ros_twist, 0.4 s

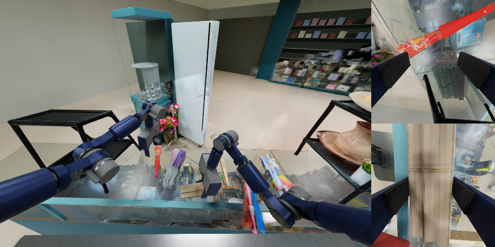R 434 -85 31, -2 13 -99, 99 10 -1, 66. L 647 204 87, 7 11 -99, -95 31 -3, 85. Base. Camera 111 0 658, 82 0 -58, -1 -100 0

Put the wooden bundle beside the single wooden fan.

right_twist: {linear: {x: -0.002, y: -0.002, z: 0.004}, angular: {x: -0.01, y: 0.01, z: 0.00}}
right_gripper: {position: 0.048}
left_twist: {linear: {x: 0.000, y: 0.000, z: 0.000}, angular: {x: 0.00, y: 0.00, z: 0.00}}
left_gripper: {position: 0.086}
cmd_vel: {linear: {x: 0.000, y: 0.000}, angular: {z: 0.000}}
